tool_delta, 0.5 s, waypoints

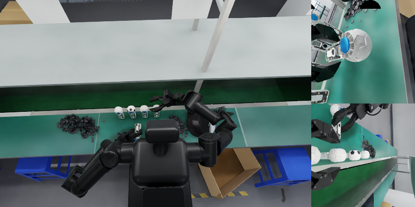R -45 1091 545, -87 49 -4, -4 2 100, 68. L -148 1222 390, 34 70 63, -93 32 16, 53. Camera 1290, 0 89 46, 100 1 0

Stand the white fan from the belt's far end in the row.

R500500500500500500501 L506599431508483426460
